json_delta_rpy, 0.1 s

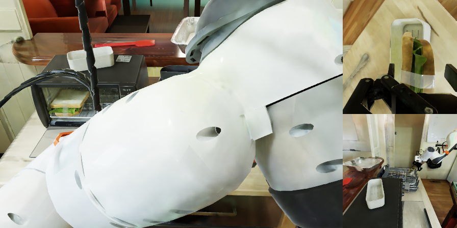R 545 -234 98, 42 -36 -83, -80 28 -53, 72. Camera -154 -254 713, 72 35 -60, 43 -90 -2

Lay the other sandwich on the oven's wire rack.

{"arm": {"position": {"x": 0.1, "y": 0.2, "z": -0.3}, "rotation": {"roll": 0.0, "pitch": 0.0, "yaw": -0.3}, "grip": 0.37}}
